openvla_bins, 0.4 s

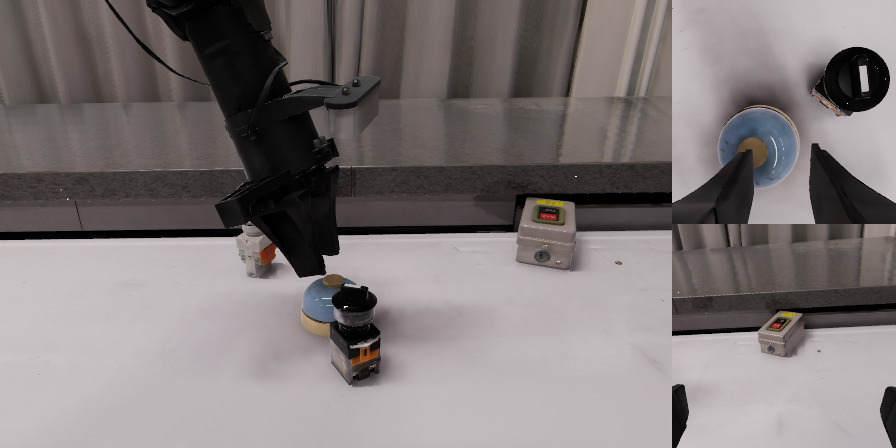R 275 2 185, -2 -22 98, 100 6 4, 100. L -14 24 390, 35 89 27, -39 41 -82, 31. Camera 250, -2 -92 -38

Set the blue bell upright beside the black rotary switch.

128 128 128 128 128 128 255 132 125 135 128 128 128 235
